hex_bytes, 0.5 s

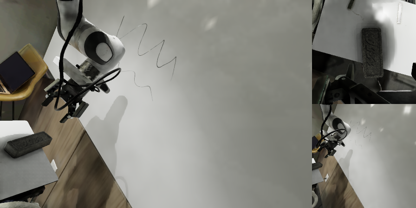R -200 350 492, -16 92 -35, -95 -5 30, 89. Camera 537, 16 24 96, 84 -55 0

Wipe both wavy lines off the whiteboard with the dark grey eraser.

79A7F68EB83A8857D3000
